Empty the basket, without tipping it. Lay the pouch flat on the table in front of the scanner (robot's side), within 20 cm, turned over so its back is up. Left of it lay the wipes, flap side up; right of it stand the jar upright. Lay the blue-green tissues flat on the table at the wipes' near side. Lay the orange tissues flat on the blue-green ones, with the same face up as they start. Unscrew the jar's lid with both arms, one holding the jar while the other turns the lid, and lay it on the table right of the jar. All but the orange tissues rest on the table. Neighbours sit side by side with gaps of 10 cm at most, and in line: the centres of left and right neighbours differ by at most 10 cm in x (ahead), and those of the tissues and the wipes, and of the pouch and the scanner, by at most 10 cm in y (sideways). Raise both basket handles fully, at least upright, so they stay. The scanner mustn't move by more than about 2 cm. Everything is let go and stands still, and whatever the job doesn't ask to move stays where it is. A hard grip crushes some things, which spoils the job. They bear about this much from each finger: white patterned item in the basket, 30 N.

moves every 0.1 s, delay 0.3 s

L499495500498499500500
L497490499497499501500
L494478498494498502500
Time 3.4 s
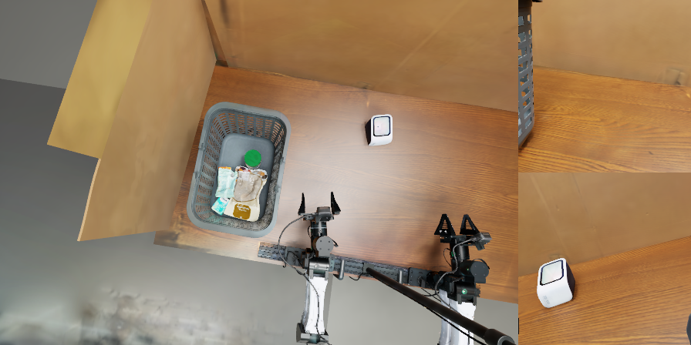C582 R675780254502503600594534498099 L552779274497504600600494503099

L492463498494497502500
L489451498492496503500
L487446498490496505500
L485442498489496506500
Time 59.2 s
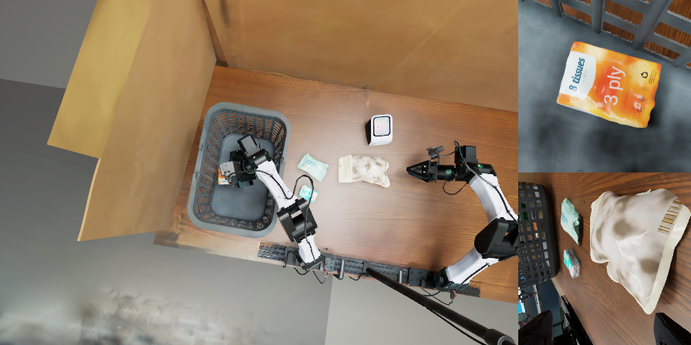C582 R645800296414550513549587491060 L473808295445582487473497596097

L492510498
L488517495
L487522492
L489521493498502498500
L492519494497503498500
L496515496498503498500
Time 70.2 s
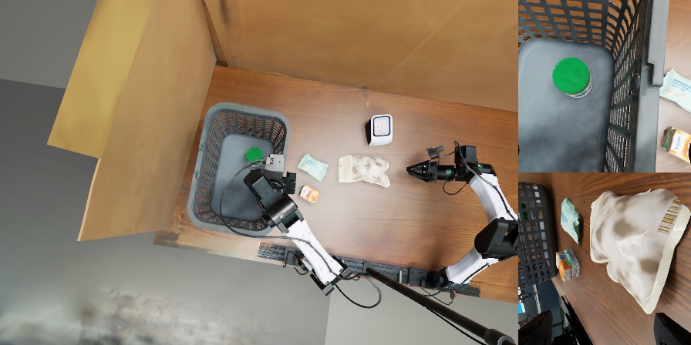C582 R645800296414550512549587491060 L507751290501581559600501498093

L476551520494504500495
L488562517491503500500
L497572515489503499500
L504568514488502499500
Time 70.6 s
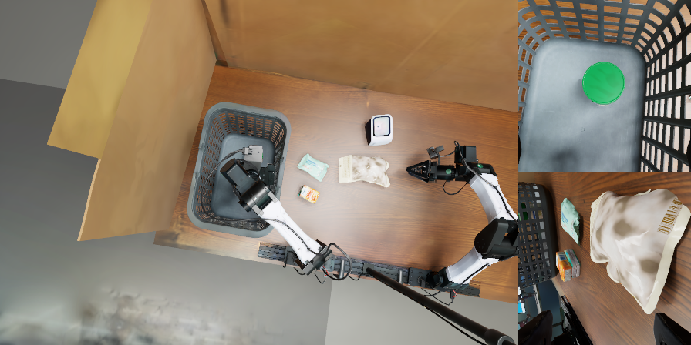C582 R645800296414550512549587491060 L494761298502583556600500496090

L507562514489502499500
L504548511492500500500
L501538508494499500500
L499524503495499500500
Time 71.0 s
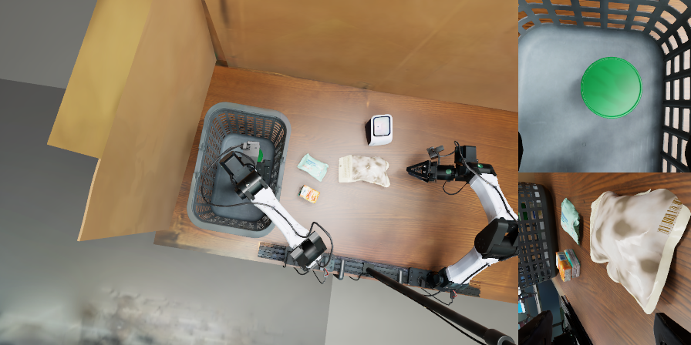C582 R645800296414550512549587491060 L492781304504587550600499493089

L499516501495499500500
L499511500496499500500
L500510500497500500500
L499510500497500499500
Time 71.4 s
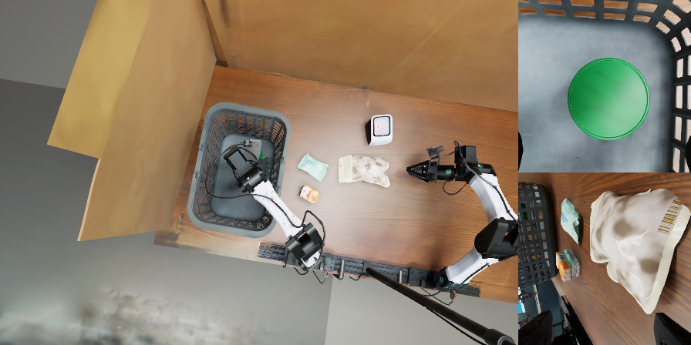C582 R645800296414550512549587491060 L493790307504588547600500493089

L500510500497500499500
L500508500
L500504500
hold
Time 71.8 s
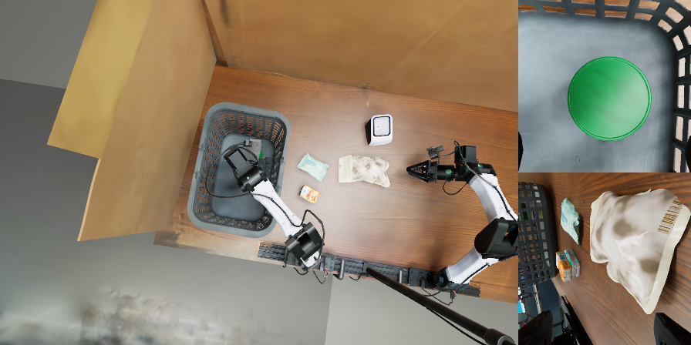C582 R645800296414550512549587491060 L493791307504589546600499493089

hold
hold
L501505504
L503510507
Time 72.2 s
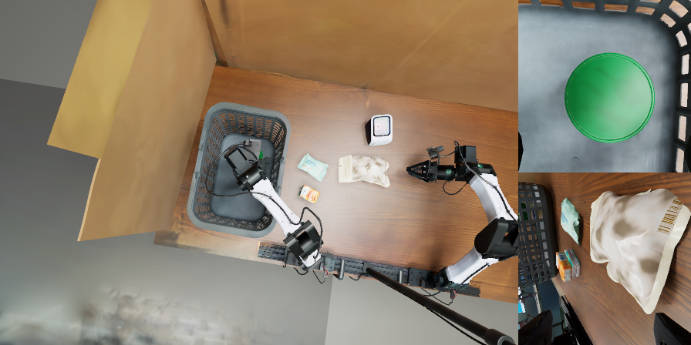C582 R645800296414550512549587491060 L493792307504589545600499493089

L504516511
L504520511
L503521508
L502520506
L501516505
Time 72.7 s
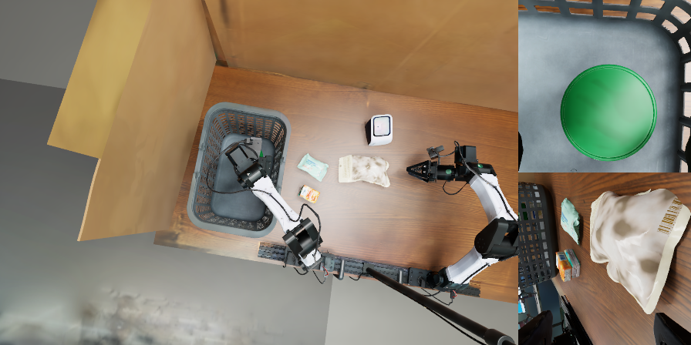C582 R645800296414550512549587491060 L494795310504589545600500492089

L502513504
L502511503
L501510502
L500507501
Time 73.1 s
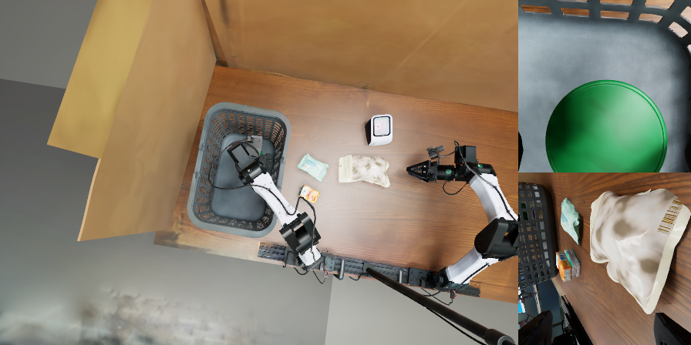C582 R645800296414550512549587491060 L494800312504589545600499492089

L500505500
L501503499
L501503500
L501503500
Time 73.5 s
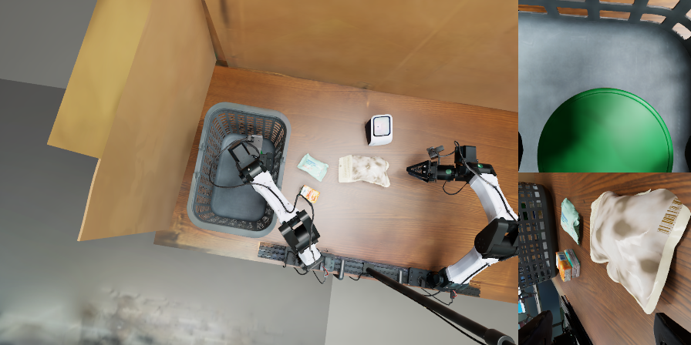C582 R645800296414550512549587491060 L495803313504590544600499493089

L500502500
L500501499500500500495
L500501499500500500495
L500500499500500500490
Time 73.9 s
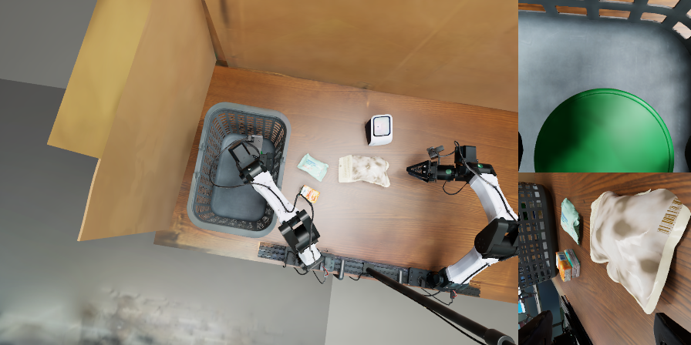C582 R645800296414550512549587491060 L495803313504590544600499493089

L499499500500500500490
L499499500500500501490
L499499500500500501490
L499499500500500500490
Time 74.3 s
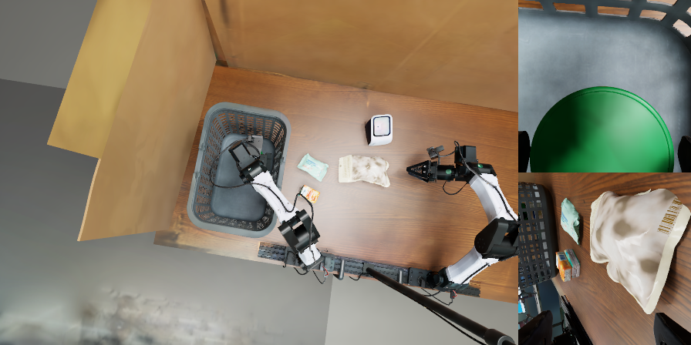C582 R645800296414550512549587491060 L495804313504590544600499493078

L500499500500500500490
L500499500500500500490
L500499501500500500495
L500499501500500500495
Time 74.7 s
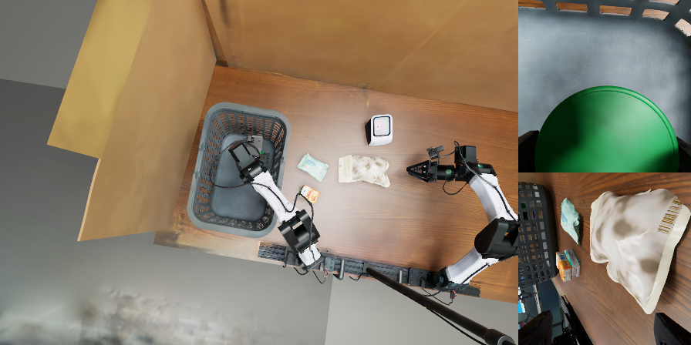C582 R645800296414550512549587491060 L495804313504590544600499493067

L500499500500500500495
L500499501500500500505
hold
hold
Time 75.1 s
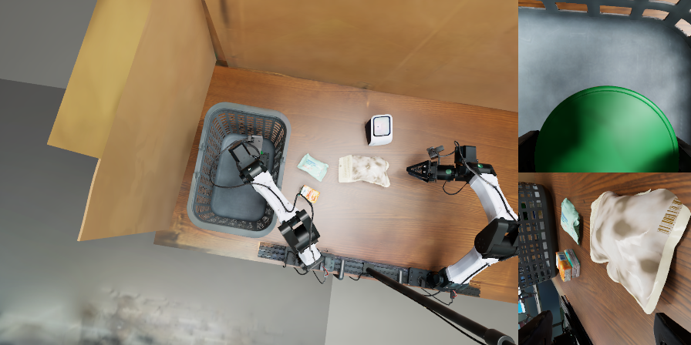C582 R645800296414550512549587491060 L495804313504590544600499493067

R504501497504499500500 L498485501502500501500
R507502494509497500500 L496471501503500502500
R514504487518494500500 L492456499505500503500
R520502484528491500500 L487443499507500505500
R525498477539487500508 L490426498511506509500
R526493474550484499508 L492411496514511512500
R524492473557483499516 L501402496516516515500
